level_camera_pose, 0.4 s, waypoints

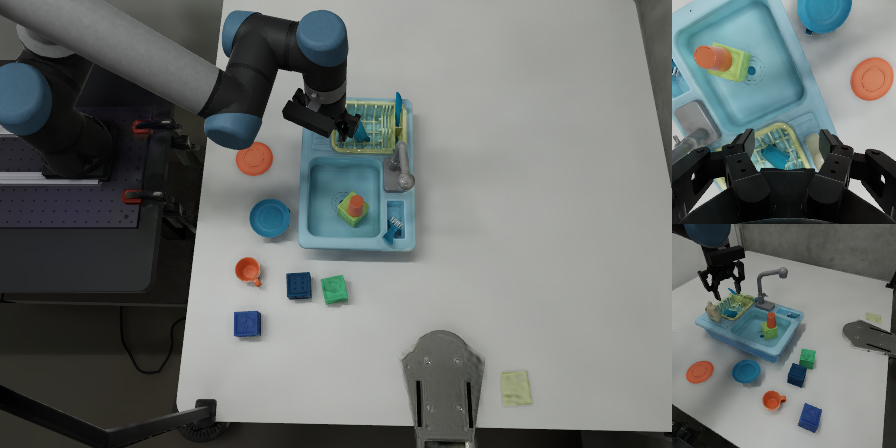R -20 852 464, 0 100 0, -89 0 45, 62. Camera 1095, 0 96 29, 100 0 0
R495713366500600500411500545062

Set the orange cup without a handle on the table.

R512729334499600500445500584062
